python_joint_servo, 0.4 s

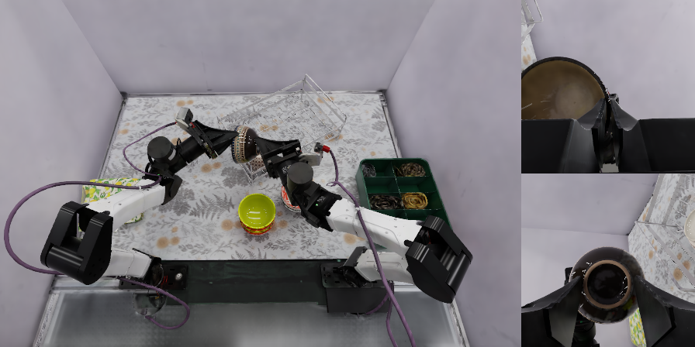R joints 49 71 36 30 32 83, 309 -33 256, 95 30 -7, -1 -18 -98, 58. L joints -21 81 38 54 33 -93, 323 48 296, 58 -80 15, -14 9 99, 6. Camera -127 -29 888, 48 1 -88, -1 -100 -1
right.servo_j([0.862, 1.241, 0.630, 0.531, 0.550, 1.455])
right.gripper.move(0.058)
left.servo_j([-0.374, 1.420, 0.667, 0.938, 0.571, -1.618])
left.gripper.move(0.006)

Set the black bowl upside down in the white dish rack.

right.servo_j([0.858, 1.224, 0.614, 0.551, 0.556, 1.446])
right.gripper.move(0.018)
left.servo_j([-0.376, 1.416, 0.668, 0.928, 0.568, -1.611])
left.gripper.move(0.000)
